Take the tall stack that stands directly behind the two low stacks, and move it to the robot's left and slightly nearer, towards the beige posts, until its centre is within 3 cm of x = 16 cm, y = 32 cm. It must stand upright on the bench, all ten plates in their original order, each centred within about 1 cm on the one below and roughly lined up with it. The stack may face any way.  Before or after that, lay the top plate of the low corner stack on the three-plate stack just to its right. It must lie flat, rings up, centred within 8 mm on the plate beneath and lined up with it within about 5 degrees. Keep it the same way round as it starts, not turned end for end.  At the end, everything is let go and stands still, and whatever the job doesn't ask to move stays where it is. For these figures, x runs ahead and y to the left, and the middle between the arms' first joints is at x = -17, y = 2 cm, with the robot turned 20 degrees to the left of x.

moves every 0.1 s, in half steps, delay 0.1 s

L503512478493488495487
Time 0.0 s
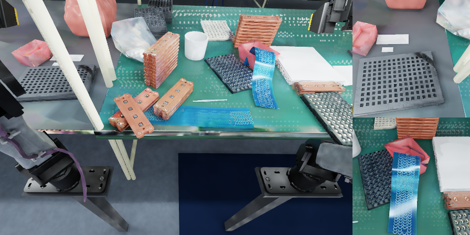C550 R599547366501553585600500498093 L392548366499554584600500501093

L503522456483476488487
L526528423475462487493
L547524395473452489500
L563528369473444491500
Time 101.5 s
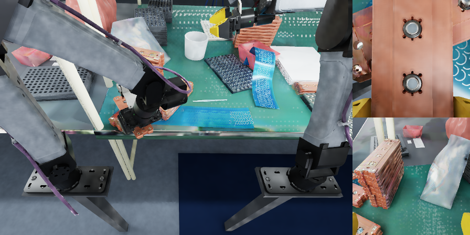C550 R531569413403523511512502599080 L472616342469586539582504557060

L503402508513506494490
L501398504513510496490
L511404493514526498490
L520408484514540498490
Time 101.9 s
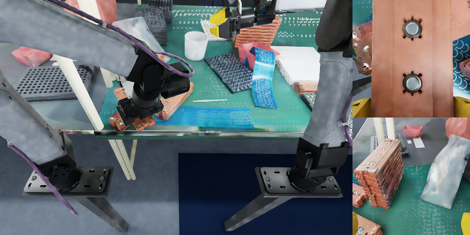C550 R531569413403523511512502599080 L474606342473587542584499555060

L537418478516560500490
L549424480520572499490
L563436494522580499490
L572446507523584497490
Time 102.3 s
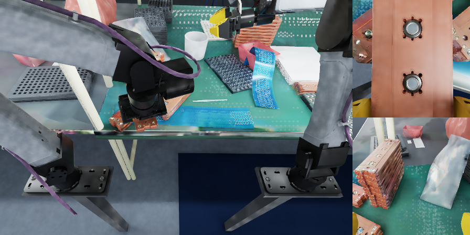C550 R531569413403523511512502599080 L480598335487587548596499528060

L578462536525580495490
L584472553523580493490
L581484581521574491490
L577486606520568488490
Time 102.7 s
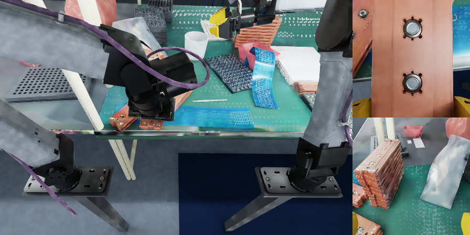C550 R531569413403523511512502599080 L489597336504585552599502488060

L569492627520560486490
L566500633520558486490
L559500624518554484490
L554494614520550482490
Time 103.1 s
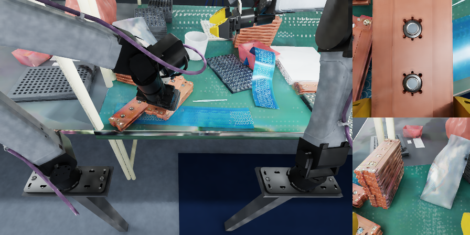C550 R531569413403523511512502599080 L493603352515587548594503465060

L553484589521542480490
L551474575521534478490
L547468556519524480490
L543466546519514480490
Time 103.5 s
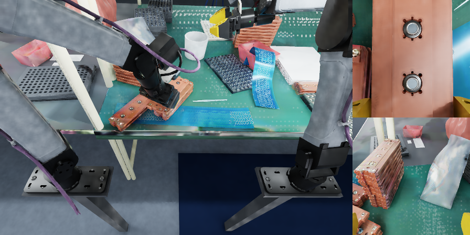C550 R531569413403523511512502599080 L494610360521588542587502450060

L539462541518508482490
L537458541519506480490
L535456543519504480490
L537452543519502478490
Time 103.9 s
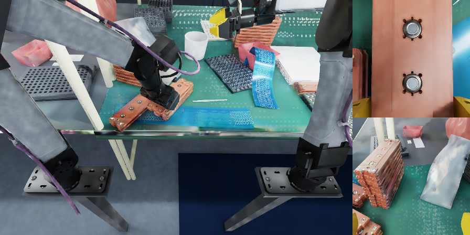C550 R531569413403523511512502599080 L494612360522589539585503447060

L535452543519502478490
L535450545521502478490
L535450545521500478490
L533452542521500480490
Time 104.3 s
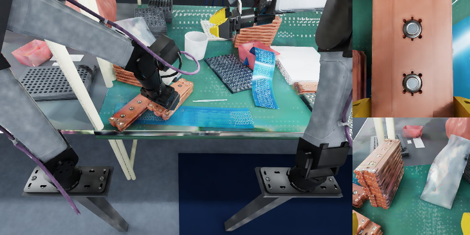C550 R531569413403523511512502599080 L495611361523589540584502446060

L530456534518500482490
L525466525514500486490
L516476516509500491490
L509482509507500493490
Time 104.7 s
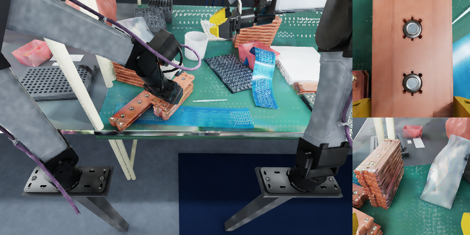C550 R531569413403523511512502599080 L498608365528585545584500446060

L503486504
L500492502
L498494498
L498498498
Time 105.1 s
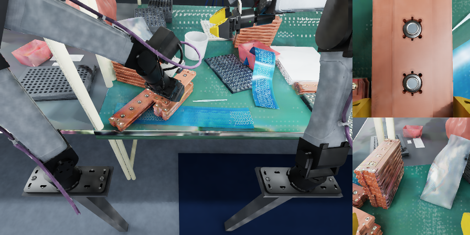C550 R531569413403523511512502599080 L499606366530583547584500446060

L497502496
L497504496
L497504496
L497504496
L497506496
L497506496
L497506496
L497514496496500503490
L495520495495500505490
L495530493493500507490
L493540493491500509490
L493546491489500511490
L491552491486500512490
L491558491486500514490
